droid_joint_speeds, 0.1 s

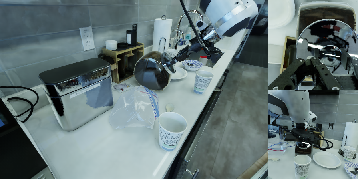R joints 3 -4 3 -140 80 157 -105, 571 80 168, 54 44 -72, -64 77 -1, 42. Camera 82 568 413, 74 -39 -54, -46 -89 1

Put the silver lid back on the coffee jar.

[0.00, 0.00, 0.00, 0.00, 0.00, 0.00, 0.00, 0.97]
